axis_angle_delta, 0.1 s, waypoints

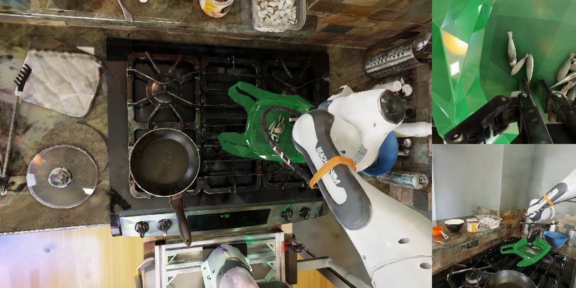R 515 -209 72, 0 0 -100, -1 100 0, 16. Camera 452 209 770, -1 -21 -98, 0 -98 21

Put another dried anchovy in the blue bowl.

position: -1.6 0.0 0.0; rotation: -1.00 0.07 -0.06 0.1; gripper: 1.6
